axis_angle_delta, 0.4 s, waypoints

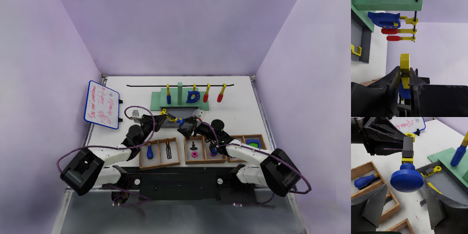R 250 -23 185, 46 89 -6, 89 -46 -3, 63. L 294 72 201, 85 -52 -1, 0 -1 100, 14. Camera -165 7 950, 52 1 -86, 0 -100 -1

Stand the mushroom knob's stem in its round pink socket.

right position: 0.6 0.4 2.4; rotation: 0.72 -0.67 -0.18 4.2; gripper: 2.3
left position: 0.0 0.0 0.0; gripper: 0.0
